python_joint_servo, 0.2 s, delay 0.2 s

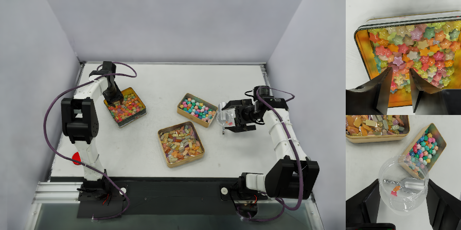R joints -4 74 64 -60 -19 78, 274 -233 173, 35 31 -88, 90 14 41, 73. L joints -2 116 92 -50 -6 -32, 424 290 67, 28 10 -95, 49 -87 5, 26. Camera -175 10 943, 52 -1 -86, 0 -100 1
right.servo_j([-0.070, 1.288, 1.113, -1.041, -0.332, 1.361])
right.gripper.move(0.073)
left.servo_j([-0.038, 2.019, 1.609, -0.874, -0.111, -0.553])
left.gripper.move(0.026)

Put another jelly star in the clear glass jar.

right.gripper.move(0.032)
left.servo_j([-0.035, 2.024, 1.596, -0.863, -0.099, -0.543])
left.gripper.move(0.027)
